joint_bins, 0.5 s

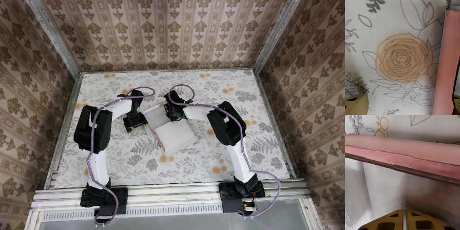R joints 37 127 84 -11 5 99, 439 8 14, 51 27 -82, -74 -34 -58, 0. L joints -19 114 75 -49 3 -44, 339 178 13, 0 -5 -100, 42 -91 4, 56. Camera -146 25 935, 52 -3 -86, -5 -100 1

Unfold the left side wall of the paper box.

128 128 128 128 128 128 0 127 125 143 110 127 127 154
